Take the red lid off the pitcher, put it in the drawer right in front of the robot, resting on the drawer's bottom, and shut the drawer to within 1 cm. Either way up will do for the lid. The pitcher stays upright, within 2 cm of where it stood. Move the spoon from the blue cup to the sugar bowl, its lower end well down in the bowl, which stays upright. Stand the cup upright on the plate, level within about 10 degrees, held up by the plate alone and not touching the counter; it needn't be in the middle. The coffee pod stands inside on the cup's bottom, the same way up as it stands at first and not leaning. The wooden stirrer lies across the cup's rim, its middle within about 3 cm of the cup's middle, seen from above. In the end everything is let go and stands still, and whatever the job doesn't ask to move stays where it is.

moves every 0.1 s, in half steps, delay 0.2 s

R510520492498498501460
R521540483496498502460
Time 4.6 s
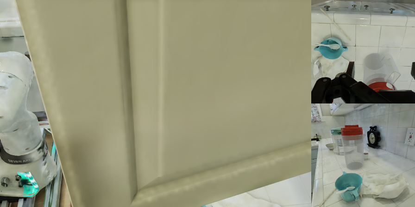C541 R484626415518598503486500599088e353574420

R541580464492490501460
R557610449488484503460
R568636433484470504460
R571650426481460508469
R572654421476442510478
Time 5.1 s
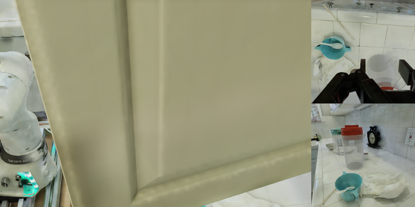C541 R492642409517598499478505598041e362570419

R573652419472428511488
R569646420472418511500
R565642420476414510500
R552622427481420506500
R544606433484428504500
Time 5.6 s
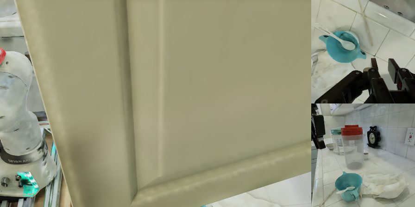C541 R502668395515598491442516580024e381562417

R534576450487444501500
R526554463491458499500
R518528480495472498500
R513510490497484499500
R509498496499490498500
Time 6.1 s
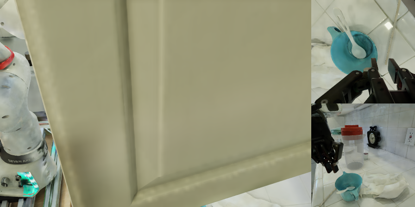C541 R507684386516598489419520555024e398560415

R508492499499494498500
R510492498
R507492497
R507492497
R506492498
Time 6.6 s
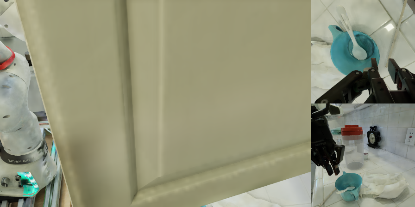C541 R508684386517598489418520553024e399560415

R504494498
hold
hold
hold
hold
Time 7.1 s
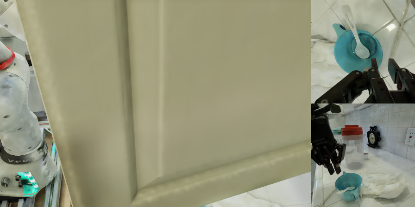C541 R509684385518598489417521552024e401560415

R497522499
R497546499
R499562498
R499576498
R500570500
R503562501
R503542501
R501528502
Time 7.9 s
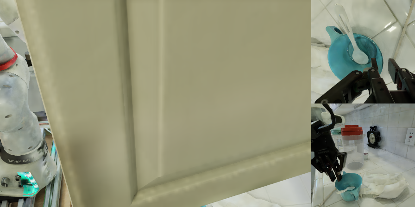C541 R509693384517598488417521552024e407560415

R499516503
R499510503
R499510503
R499510503
R499510503
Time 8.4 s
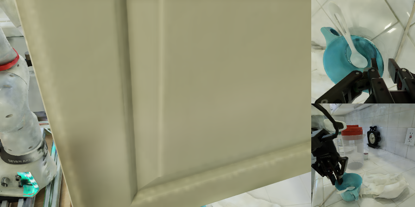C541 R509695384517598488417521552024e411560416

R499508503
R497506503
R499504503
hold
hold
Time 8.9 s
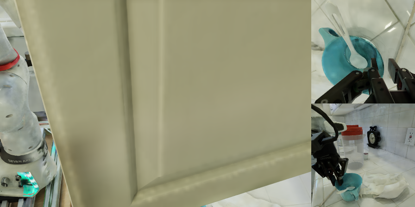C541 R509696384517598489417520552024e412560416

hold
hold
R500498500500500500476
R500498500500500500476
R500498500500500500479
R500498500500500500490
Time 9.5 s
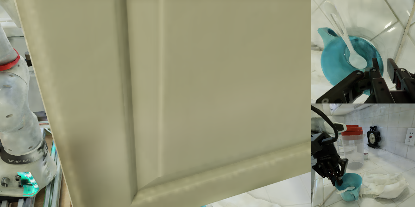C541 R509696384517598489417520552011e412560416

hold
hold
hold
hold
hold
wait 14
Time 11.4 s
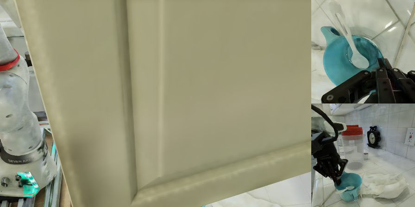C541 R509696385517598489417521552004e411560416

hold
R498482501
R498462501
R497444503
R502426504
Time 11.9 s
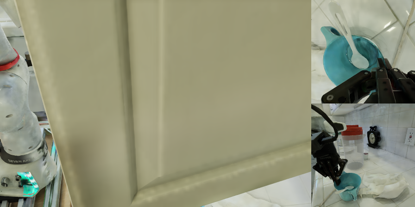C541 R508695385515598490417518552004e408560416

R501424513499500492496
R496428523498502490496
R483436544498504490496
R468444560499504492496
R443448594499504492496
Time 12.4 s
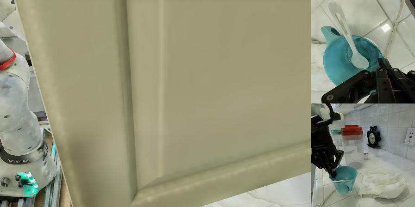C541 R506686388514599490416517551004e398560415

R426446616498506490496
R411444638499506487496
R404444647499506487496
R407448652499504487496
R415452662501504487496
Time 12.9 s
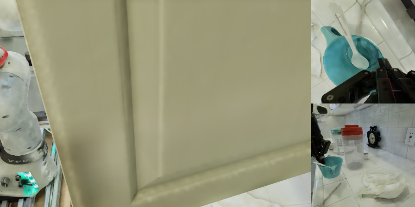C541 R492680410511599489416516551004e380563415

R436458677505502485496
R452464686505498487496
R484472690506494489496
R509480691505490491496
R543490690506486493496
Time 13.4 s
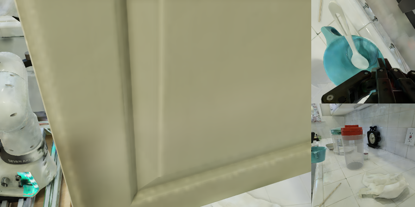C541 R479674440515598487415519548004e364569413

R576496692507484495496
R604506693506484498496
R620516695506484500496
R630524698507488501496
R634530698507492501496
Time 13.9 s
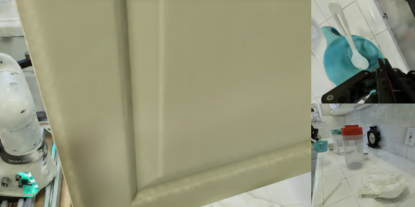C541 R485672470520597489410522537004e380564417

R638534696507496501496
R642536695
R641536689
R638538681503506497496
R625536659503508497496
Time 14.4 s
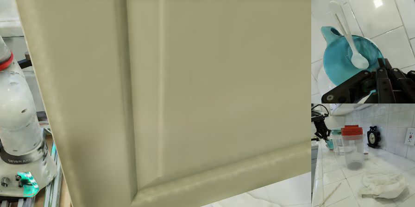C541 R504676499518598492407520532004e409561434

R610532639501510497496
R589524608501510497496
R571516584502508495496
R551510557502506495496
R537504539501506493496
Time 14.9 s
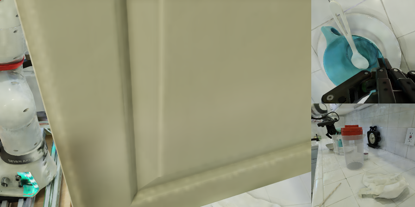C541 R519681521516598492408518535004e430567447

R528502527501506493496
R522500523501504493496
R519502520501504493496
R519502520500504494496
R516504517
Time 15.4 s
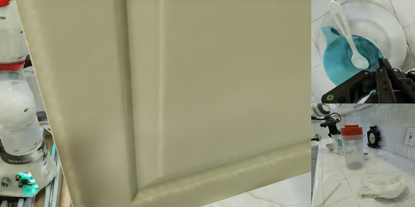C541 R521681523517598492408519536004e433569449

R512506514
R509504507
R506502500
R505500496
R501498497
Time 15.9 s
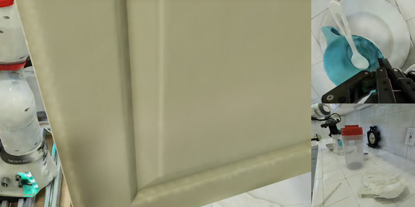C541 R523682525519598492409521537004e435571451

hold
hold
hold
hold
hold
hold
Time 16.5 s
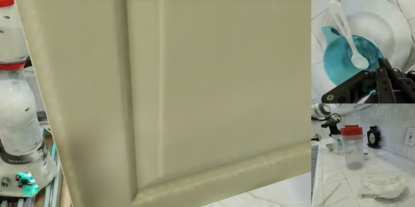C541 R524682525519598491410521537004e435571451

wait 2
R497516493
R495534487
R493550488
R494564490
R494560496
R496552500
R496540502
R499532503
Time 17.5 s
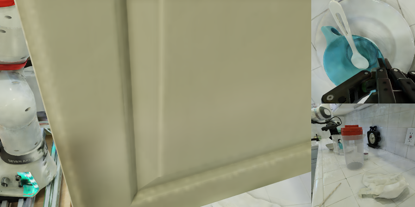C541 R523690523519598491409521536004e437572452

R499522503
R499516503
R497512503
R496510502
R496510502
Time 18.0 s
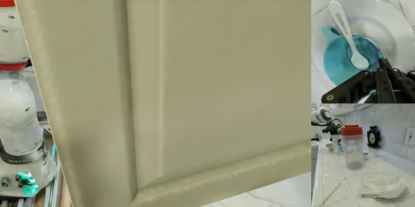C541 R523692523519598491409521537004e438573453

R497508499
R500504500
hold
hold
R499502498501500502514
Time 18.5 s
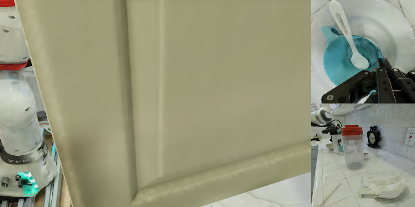C541 R523693523519598492409521537004e438573453

R499502498501500502514
R500502500501500502513
hold
hold
hold
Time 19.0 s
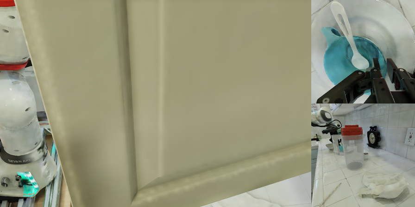C541 R523694523519598492410521537018e438573453

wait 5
R498480501
R496462502
R494438500502498499500
R490420497
R482398466510494498520
